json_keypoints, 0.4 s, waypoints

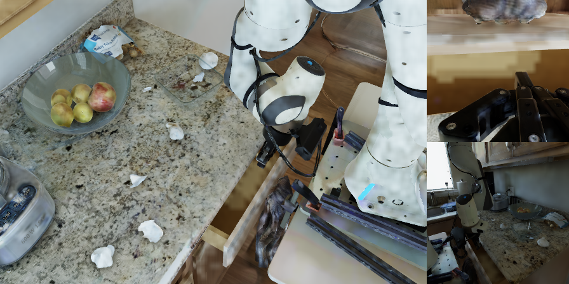R 271 26 -26, 15 17 -97, 3 98 17, 0. Camera 83 660 946, 28 -52 -80, -88 -47 0
{"arm": {"points": [252.4, 5.8, 91.0, 270.6, 15.8, -27.6, 271.2, 35.5, -24.2]}}

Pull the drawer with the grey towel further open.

{"arm": {"points": [243.0, 2.7, 29.4, 260.9, 12.1, -89.3, 261.2, 31.9, -86.0]}}
